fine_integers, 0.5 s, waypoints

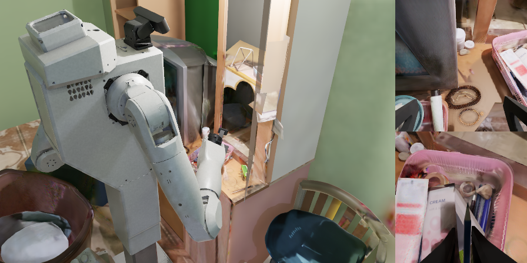R 480 24 76, 50 43 -75, 51 -85 -14, 17. L 360 239 175, 79 -2 -61, -1 -100 1, 89. Camera -426 -1042 1155, 49 67 -56, 81 -59 0
47963,2432,7629,-25925,-6491,-9070,1696,36005,23947,17504,28013,-79,13794,8944

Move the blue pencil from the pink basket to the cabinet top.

48912,2597,6867,-25898,-6486,-9258,1474,35885,24047,17304,28013,-79,13794,8945
